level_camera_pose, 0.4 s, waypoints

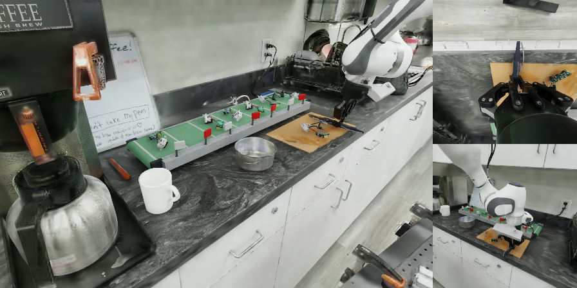R 456 402 863, -11 99 13, -76 0 -65, 19. Camera 425, 0 49 87, 100 1 0
R614600466489599513424500435019

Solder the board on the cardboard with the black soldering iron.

R614600465489599513424500435000
